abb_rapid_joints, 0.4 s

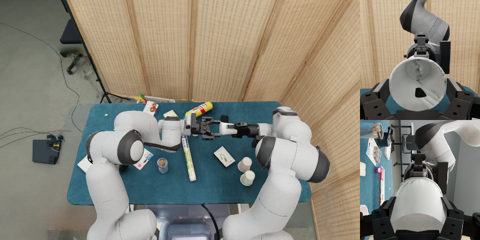R joints -14 29 -10 -116 74 74 77, 521 -200 250, 1 100 0, 0 0 100, 54. L joints 18 34 -40 -118 -93 116 105, 526 -152 250, 1 -100 0, -100 -1 -1, 71. Camera -84 22 1249, 55 4 -83, 5 -100 -1
T_ROB_R: MoveAbsJ [-14.5,29.0,-9.6,-116.3,73.8,73.9,77.0], vmax, fine, tool0;
T_ROB_R: g_MoveTo 54.3;
T_ROB_L: MoveAbsJ [18.4,34.0,-39.7,-118.5,-92.5,116.4,104.8], vmax, fine, tool0;
T_ROB_L: g_MoveTo 71.3;

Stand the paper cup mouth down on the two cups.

T_ROB_R: MoveAbsJ [-14.2,29.0,-9.5,-116.2,74.1,73.9,76.8], vmax, fine, tool0;
T_ROB_R: g_MoveTo 54.0;
T_ROB_L: MoveAbsJ [18.2,34.2,-39.7,-118.4,-92.4,116.1,104.6], vmax, fine, tool0;
T_ROB_L: g_MoveTo 85.0;
